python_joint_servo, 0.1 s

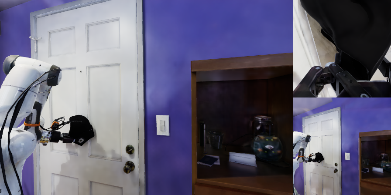R joints 16 20 42 -135 -98 96 -26, 471 305 -16, 89 -38 -24, -41 -91 -10, 64. Camera -150 -707 288, 84 55 -1, 55 -84 -1
arm.servo_j([0.285, 0.343, 0.739, -2.354, -1.708, 1.672, -0.453])
arm.gripper.move(0.064)

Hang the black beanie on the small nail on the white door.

arm.servo_j([0.291, 0.345, 0.743, -2.352, -1.701, 1.665, -0.453])
arm.gripper.move(0.088)
